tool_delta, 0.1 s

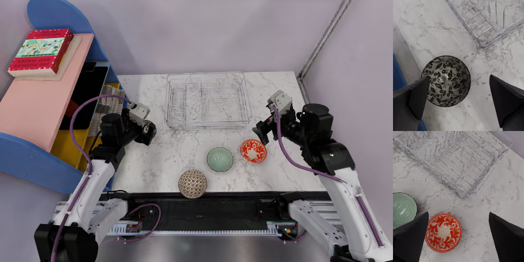R 220 584 370, -49 41 77, 77 -19 60, 84. L -232 684 421, 36 45 82, 86 19 -48, 84. Camera 858, -2 87 50, 100 3 0

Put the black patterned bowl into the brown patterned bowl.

L498501501503497499460
